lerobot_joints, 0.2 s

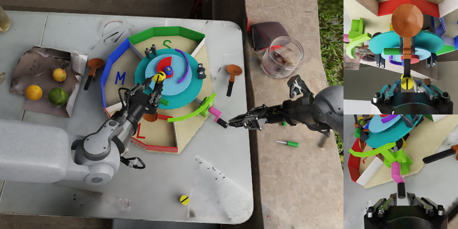R joints -130 -23 71 92 86 -24 -49, 438 -198 48, 5 75 -66, 71 -49 -51, 22. L joints 126 48 -77 -134 76 21 54, 505 25 188, 86 -37 -35, 40 92 1, 26. Camera 122 -27 896, 37 1 -93, 4 -100 0
{"right_j1.pos": -130.3, "right_j2.pos": -23.3, "right_j3.pos": 70.5, "right_j4.pos": 92.0, "right_j5.pos": 85.8, "right_j6.pos": -23.6, "right_j7.pos": -49.4, "right_grip.pos": 25, "left_j1.pos": 126.4, "left_j2.pos": 47.9, "left_j3.pos": -76.7, "left_j4.pos": -134.4, "left_j5.pos": 76.5, "left_j6.pos": 21.1, "left_j7.pos": 54.0, "left_grip.pos": 30}

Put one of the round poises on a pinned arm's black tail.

{"right_j1.pos": -130.3, "right_j2.pos": -23.3, "right_j3.pos": 70.5, "right_j4.pos": 92.0, "right_j5.pos": 85.8, "right_j6.pos": -23.6, "right_j7.pos": -49.4, "right_grip.pos": 23, "left_j1.pos": 126.9, "left_j2.pos": 47.8, "left_j3.pos": -76.3, "left_j4.pos": -134.6, "left_j5.pos": 77.0, "left_j6.pos": 21.5, "left_j7.pos": 54.3, "left_grip.pos": 0}
